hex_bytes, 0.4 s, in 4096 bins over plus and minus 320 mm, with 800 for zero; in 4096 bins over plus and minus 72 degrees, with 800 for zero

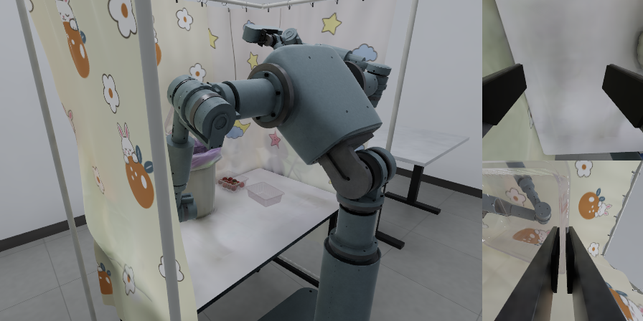R -203 176 1168, -59 -10 -80, 27 -96 -8, 6. L -399 526 966, 1 100 0, 77 -1 64, 88. Camera 665, 0 34 94, 100 0 0

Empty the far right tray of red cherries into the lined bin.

86D832795996821621F95800800800800800800011
